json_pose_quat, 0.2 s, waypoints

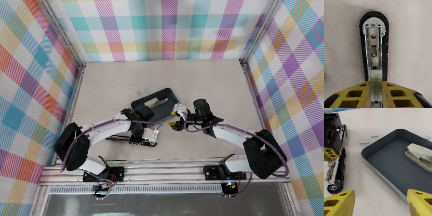R 247 -43 124, 26 87 -43, 96 -29 -1, 54. L 166 114 56, -2 -9 -100, -99 16 0, 11. Camera -164 2 951, 50 0 -87, -1 -100 -1
{"right": {"position": [0.247, -0.043, 0.124], "rotation": [0.321, -0.680, -0.502, -0.427], "gripper": 0.054}, "left": {"position": [0.166, 0.114, 0.056], "rotation": [0.037, 0.646, -0.762, 0.030], "gripper": 0.011}}

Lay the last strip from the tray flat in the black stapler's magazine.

{"right": {"position": [0.247, -0.043, 0.125], "gripper": 0.055}, "left": {"position": [0.167, 0.114, 0.049], "rotation": [0.037, 0.653, -0.756, 0.027], "gripper": 0.005}}
